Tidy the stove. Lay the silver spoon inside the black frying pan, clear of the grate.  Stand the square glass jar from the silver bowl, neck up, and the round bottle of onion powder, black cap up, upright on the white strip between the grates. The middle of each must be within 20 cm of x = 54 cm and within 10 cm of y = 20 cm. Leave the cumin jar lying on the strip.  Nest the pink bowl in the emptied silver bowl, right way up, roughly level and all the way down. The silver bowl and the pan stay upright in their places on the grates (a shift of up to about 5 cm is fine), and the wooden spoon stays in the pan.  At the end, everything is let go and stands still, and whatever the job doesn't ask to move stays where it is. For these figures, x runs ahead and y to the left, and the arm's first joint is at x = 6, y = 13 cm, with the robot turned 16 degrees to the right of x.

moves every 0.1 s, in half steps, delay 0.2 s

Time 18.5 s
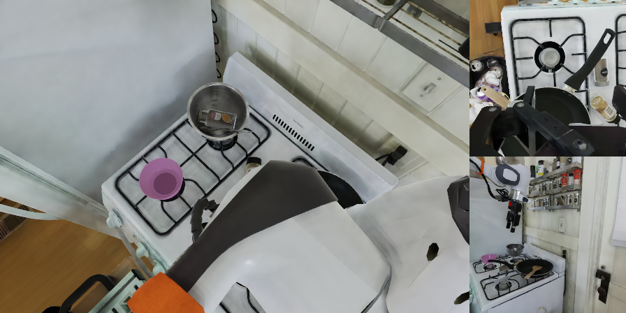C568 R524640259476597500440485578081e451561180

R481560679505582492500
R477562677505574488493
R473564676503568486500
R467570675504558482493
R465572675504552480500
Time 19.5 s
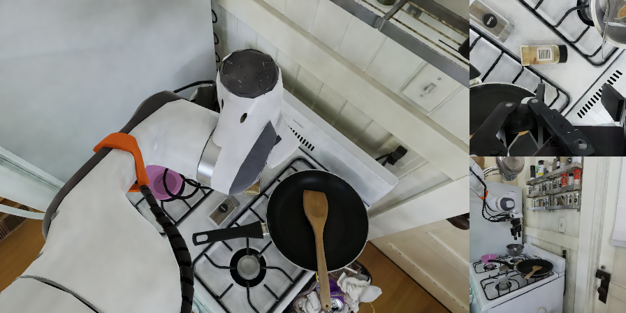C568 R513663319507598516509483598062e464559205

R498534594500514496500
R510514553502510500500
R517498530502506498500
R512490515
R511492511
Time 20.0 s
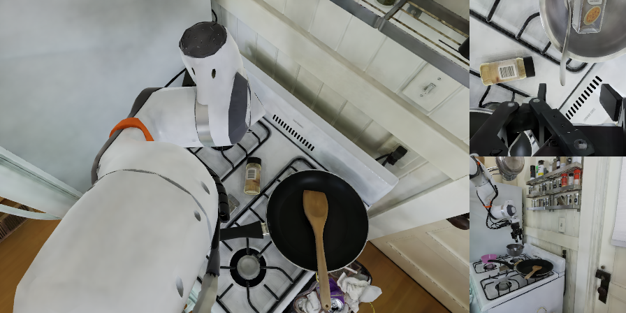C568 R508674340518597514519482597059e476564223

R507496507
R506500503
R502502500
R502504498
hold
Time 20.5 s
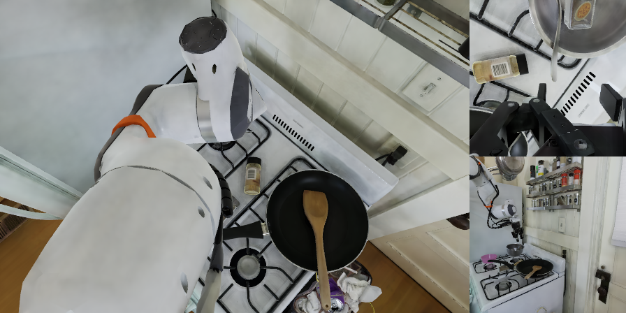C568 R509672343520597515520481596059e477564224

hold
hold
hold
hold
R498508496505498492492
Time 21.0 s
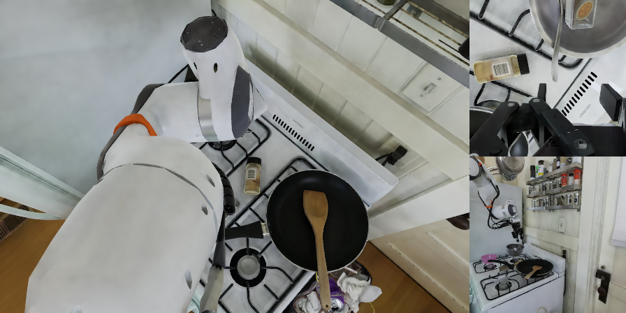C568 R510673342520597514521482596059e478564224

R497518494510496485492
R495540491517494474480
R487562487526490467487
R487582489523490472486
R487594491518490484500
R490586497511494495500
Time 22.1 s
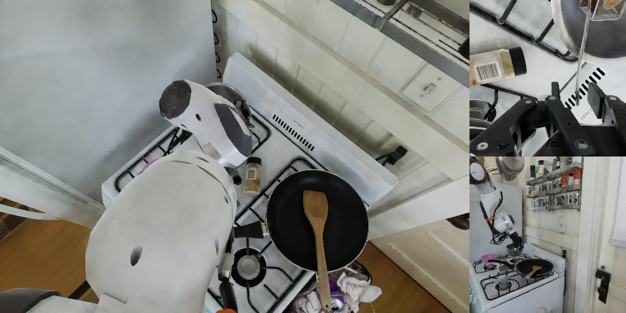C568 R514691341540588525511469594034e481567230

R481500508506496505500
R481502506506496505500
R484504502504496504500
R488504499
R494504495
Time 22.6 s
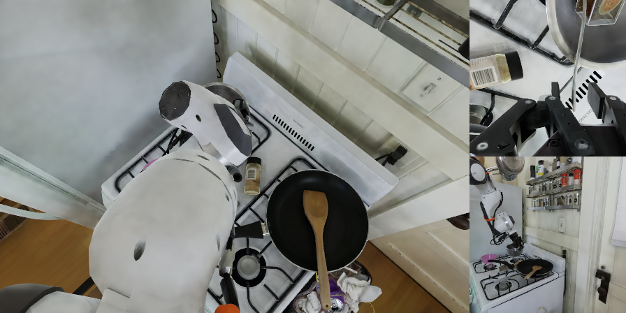C568 R512691342539588527510467594034e481568230

R497504494
R499502494
R498500496
hold
hold
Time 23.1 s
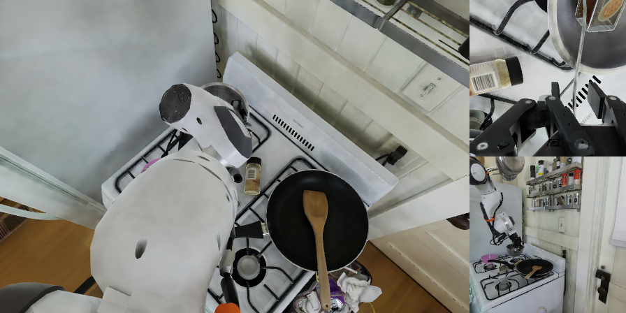C568 R511692342538588528510466594034e481568230

R500496498
R500496498
R500496498
R500496498
R500496498
R500496498
R500496498
R500496498500500500466
R502496498500500500466
R500498498500500500469
R500500498500500500479
R500502496500500500488
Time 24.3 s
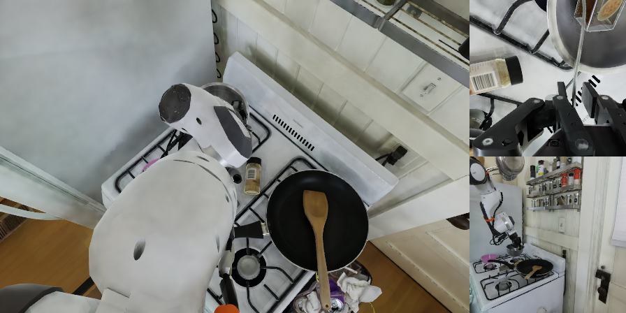C568 R511692342538588528510466593022e481568230

R500500498
R510484497
R519466496
R537436490501500506497
R552410485503500512497
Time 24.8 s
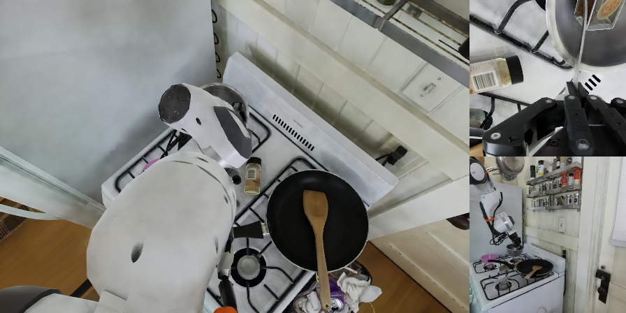C568 R511691342538588528510466593004e481567230

R556404482506500523497
R552408481507500529497
R548442451506518535497
R543474422506534541497
R541510382501556542497
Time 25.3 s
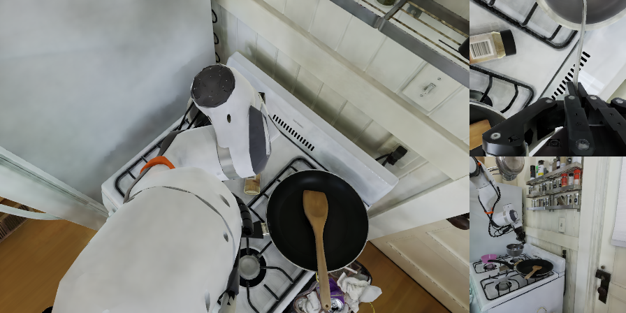C568 R521676340527592530518465592004e478563221

R540532353499570544497
R538540337499578546497
R537542329501582546497
R535538327503584543497
R535536327506584541497
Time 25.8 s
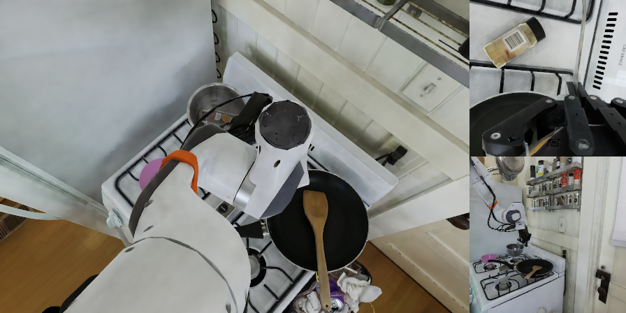C568 R532679318511596527561472574004e474560212

R531532328510582539497
R528530332512582539497
R524536350512574534497
R520540367511564529497
R510558411502544520497
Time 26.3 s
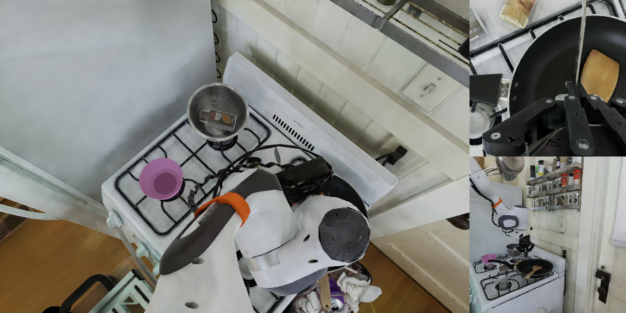C568 R541687286502595530595489529004e469559203

R506574448497528512497
R502578482491514505497
R502582502488506503497
R502574514486502502497
R504566521486500502497
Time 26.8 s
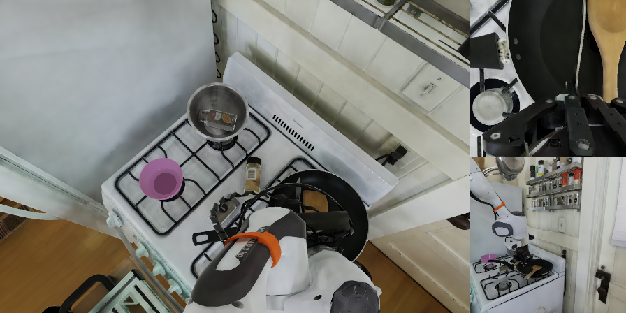C568 R543696269501595531600498504004e470558201

R506544523490500503497
R509526525494500503497
R511514525
R511508525
R511508525
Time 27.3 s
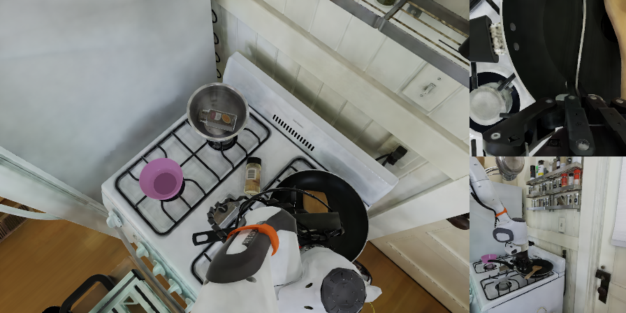C568 R542706267500597525600499504004e477560207

R510508523
R508508521
R504508515
R501506508
hold
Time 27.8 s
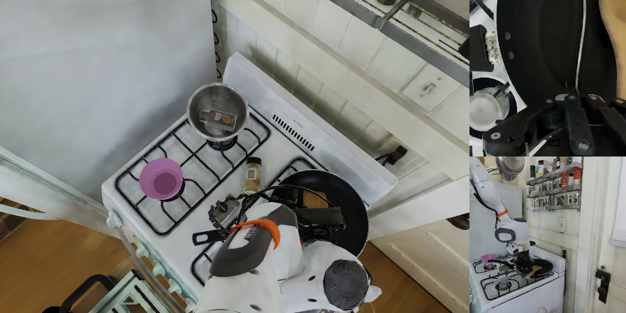C568 R543707270500597524600499503004e479560208

hold
R498496496
R498496496
R498496496
R498496496
R498496496
R498496496
R498496496
R498496496
R498494496500500500517
R498494496500500500517
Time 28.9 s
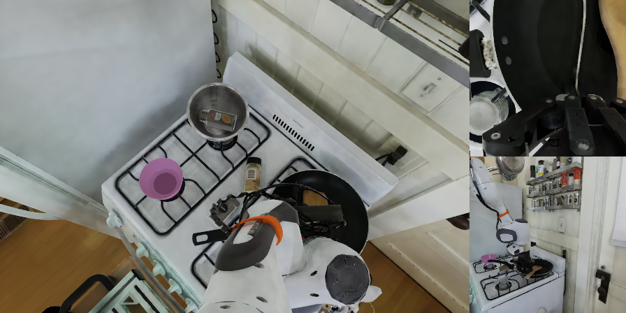C568 R543708271499597524600500503004e480561210

R498494496500500500516
R496494496500500500506
R494476495
R492458497
R487434513494498503507
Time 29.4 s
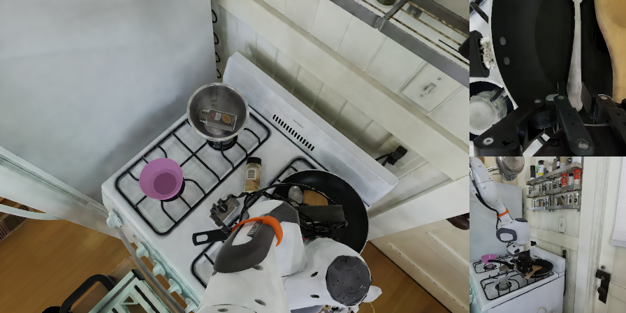C568 R544706271500597524600499503021e479560209

R479416528492494503507
R464432575479490506517
R450454613471486509511
R440486648461490510520
R436510668456494513511
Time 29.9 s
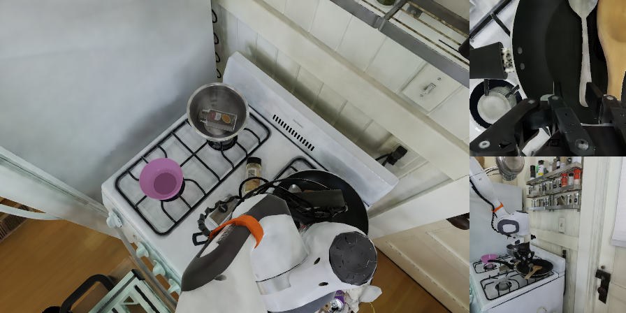C568 R541697273498598519600500507030e472559204

R436530682454504515521
R435544690452512517512
R437554692452522519520
R437560692449528521512
R458556646464522516510
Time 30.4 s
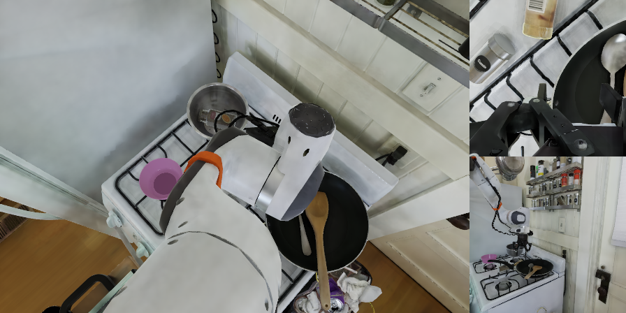C568 R526691300494599489600506508060e480563217

R481550601479512512500e558586615
R498542558489506509500
R503528532493502505500
R497516524495500506500
R491514523
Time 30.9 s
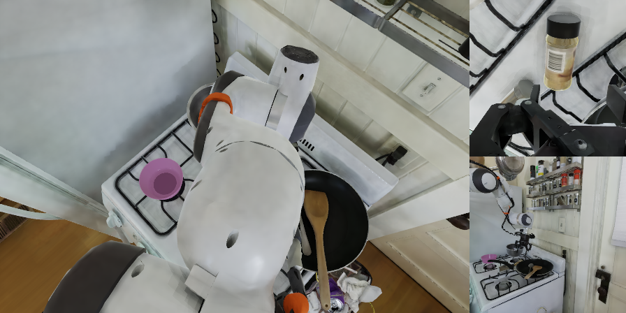C568 R520697318487595473599513496071e493575237

R488514521
R488514517
R493510509
R496504504
hold
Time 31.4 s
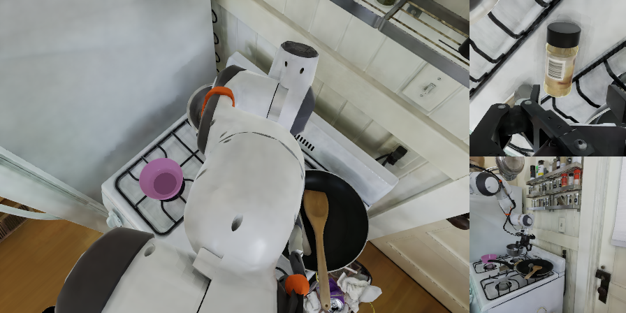C568 R520698321486595471599513496071e494578240

R498496498
R498496498
R498496496
R498496496
R498496496
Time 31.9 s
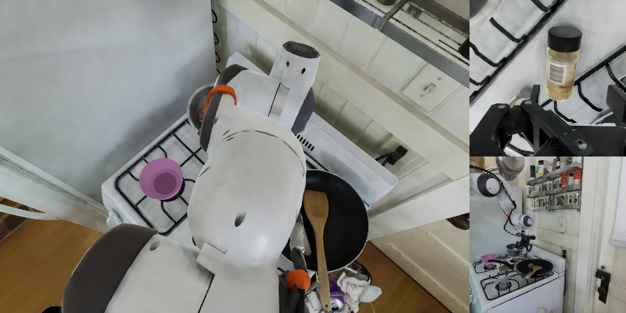C568 R520699322484594471599515495071e494579241

R500496496
R500496496
R500496496
R492522495500502498500
R485550494500504498500
R478584496498506498500
R476614501500506496500e489532547
R479618508500506496500e484538555
R483610508502504496500
R491576511
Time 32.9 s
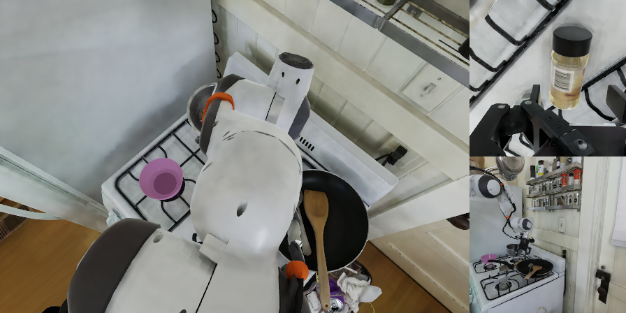C568 R517708320483594469599515493071e494580243

R499546510
R505524509
R505516511504502496500
R503514510
R503514510
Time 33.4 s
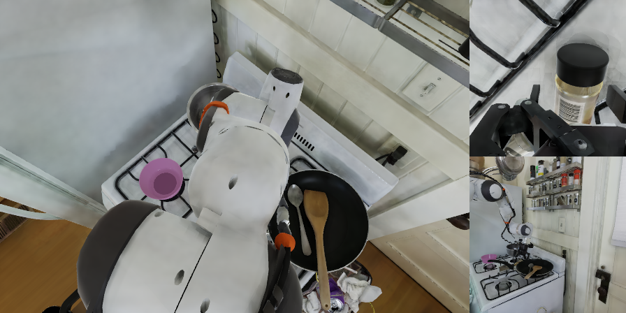C568 R515717320483594469599515492071e493584248

R501514508
R500512504
R498510500
R498506500
hold
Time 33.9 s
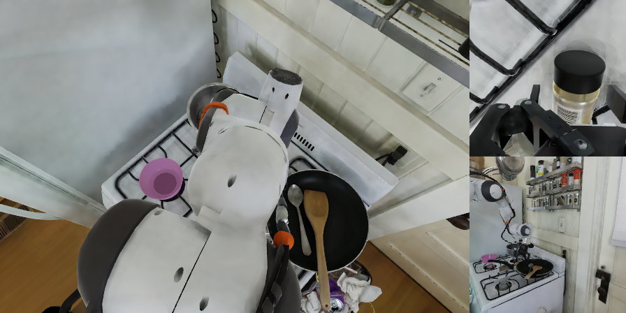C568 R516718321484594471599514492071e493585249

hold
hold
hold
R500496500500500500460
R500496500500500500460
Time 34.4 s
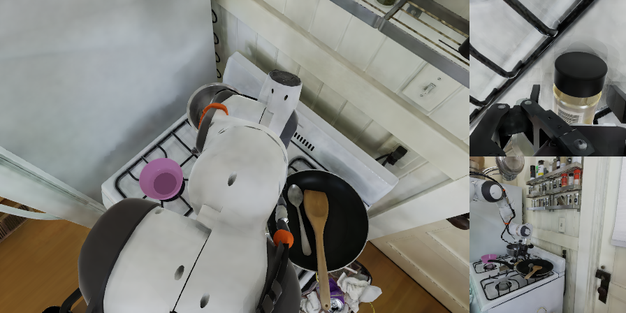C568 R516719321484594471599514492071e493585249

R500496500500500500460
R500498500500500500460e475498509
R500496500500500500460e469496511
R500496500500498500460
R500476496500496500460
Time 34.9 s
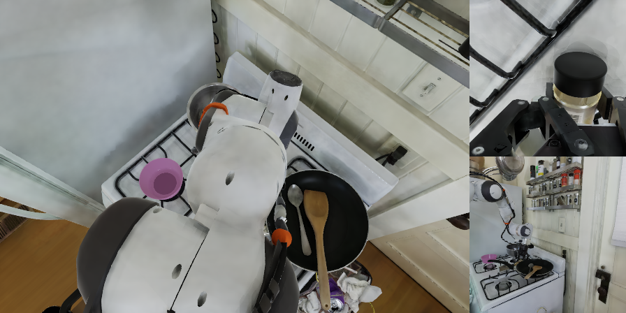C568 R516719321484594471599514490045e492585249

R501456494502496500460
R492418479510496497490e455438449
R482384464519496494490e437408411
R468380456529470493490
R461386452537444494490
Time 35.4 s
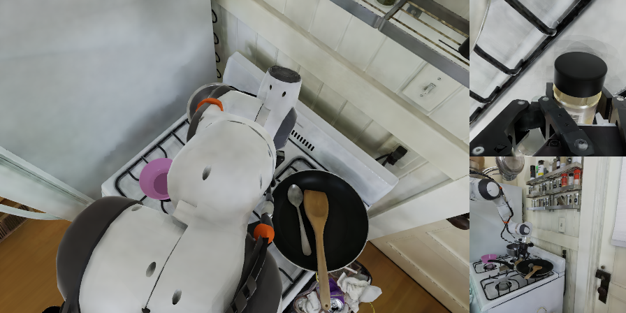C568 R516715322486595473599512492045e487582248

R470420459532408499490
R488452466524382501490
R502476480518368502490
R511490495514364501490
R516494504512364503490
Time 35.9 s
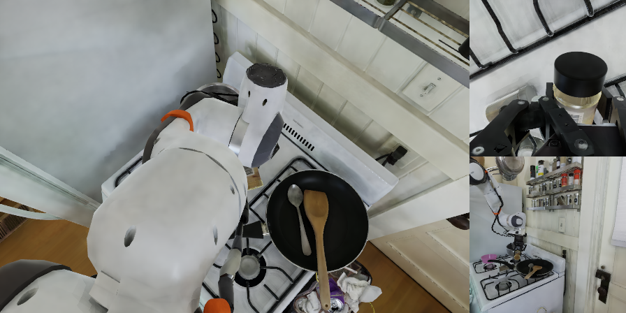C568 R511699319495599488592509539045e479569233

R517494506510366505490
R517490506508366505490
R519488508505368507490
R519488508503368506490
R519486512503368506490
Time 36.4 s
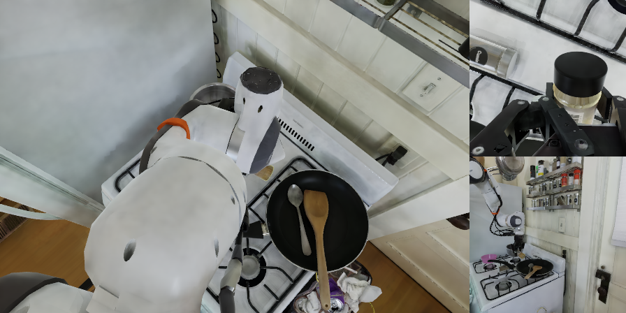C568 R512698321498600494531506595045e479567231

R520486516499366508490
R522488518497366510490
R522490516488362515490
R524494517482360516490
R530498517472354517490
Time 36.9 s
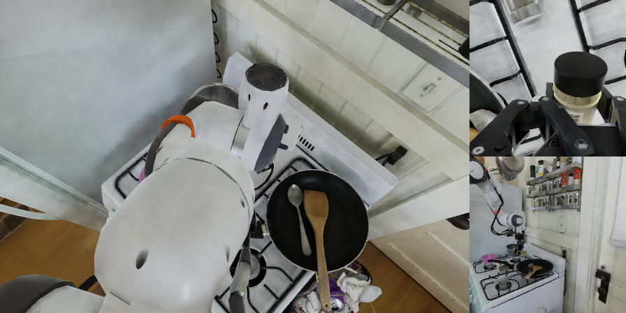C568 R514696323497600495449503586045e481568231

R534500520466352516490
R536502522454350513490
R538502524449352509490
R542502525440356498490
R544500525437358487490
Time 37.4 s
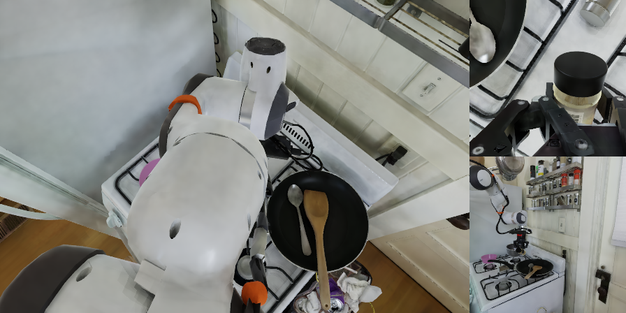C568 R517694323502597476400504509045e485573238

R546498525437362471490
R544494525438362459490
R544490521447364446490e442498516
R543488515455366437490
R541486508469372434490
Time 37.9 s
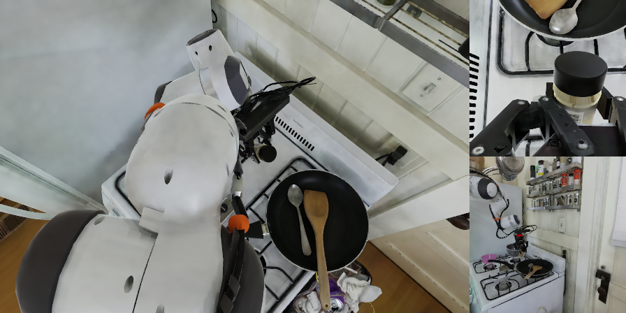C568 R523695327546580463434503425045e483580248

R536482502481376436490
R531482495494388443490
R525482489503396450490
R515500488508414461490
R505518488511428469490
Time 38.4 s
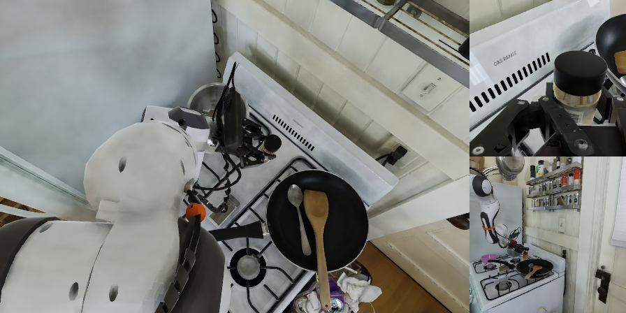C568 R530696332588546508510499400045e475578247

R497536492510454481490
R492548499509474491490
R491544507507486495490
R494540515507492495490
R498524516507494495490
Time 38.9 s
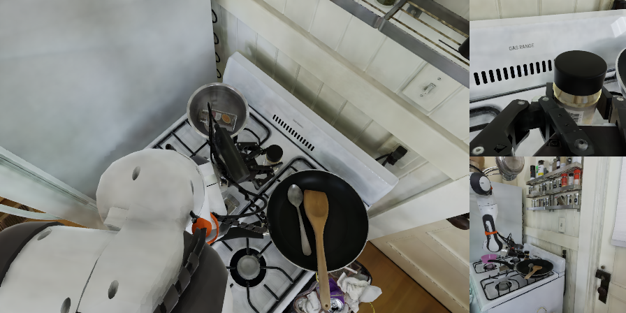C568 R533702329586533540543497410045e476576245

R502510518509496495490
R504504521508496497490
R504504521506496497490
R504504519506496497490
R504504519506498497490
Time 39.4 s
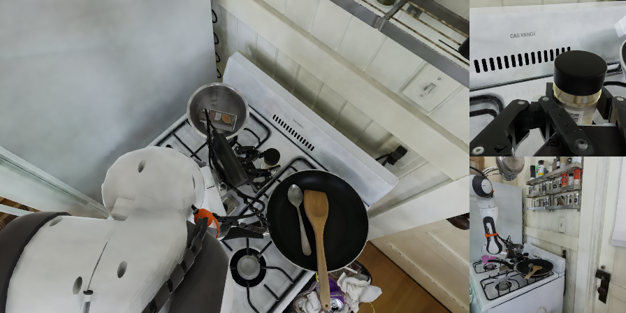C568 R531706329585532542545497411045e476579248

R504504517506498497490
R501504512
R499504506
hold
R498504498
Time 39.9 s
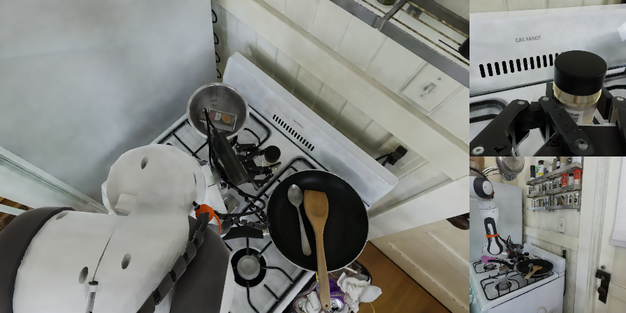C568 R532706331585529544546499411045e476580250

R498504498
R498504498
R498504498
R498504498
R498504498
R498504498
R498504498
R498504498
R498502498498500502529
R498502498498500502529
R498500498498500502529
R500494498500500500522
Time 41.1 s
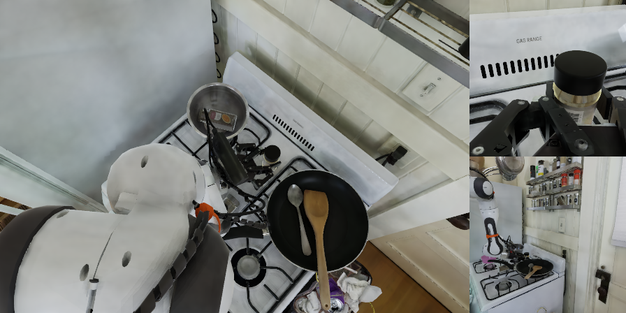C568 R532707331585529544546499411048e476580250

R494468497500500500515
R490446497502500500505
R475412487500508504505
R463382474497518508500
R447370454492538517500
